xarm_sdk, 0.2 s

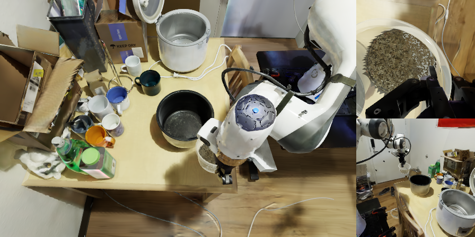R 547 420 234, 2 6 -100, -3 100 6, 10. Camera 677 568 887, -1 -45 -89, -100 4 0
arm.set_servo_cartesian([546.5, 420.4, 234.0, 176.7, 1.4, -178.1])
arm.set_gripper_position(97)

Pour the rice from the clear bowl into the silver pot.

arm.set_servo_cartesian([537.5, 421.0, 241.8, 176.2, -0.2, -177.1])
arm.set_gripper_position(95)
